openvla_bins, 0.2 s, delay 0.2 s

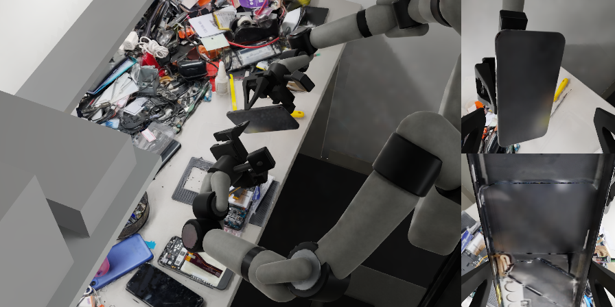R 64 -83 1372, -39 83 -41, -60 -56 -56, 78. L 53 -24 1295, 56 -56 61, 50 82 29, 89. Camera 1217, 0 -60 -80

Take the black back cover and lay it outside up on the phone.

128 128 128 129 128 128 201 129 128 128 128 128 128 255
